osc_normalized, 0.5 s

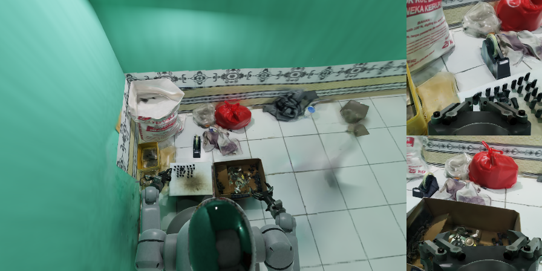R 315 -324 255, 80 24 -55, 29 -96 2, 97. L 461 247 184, 70 -28 -65, -37 -93 0, 9. Camera 46 35 1534, 44 -2 -90, -4 -100 0

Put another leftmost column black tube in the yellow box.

[0.000, 0.000, 0.000, 0.000, 0.000, 0.000, -1.00, 0.590, 0.873, -0.167, 0.008, 0.000, 0.748, 0.87]
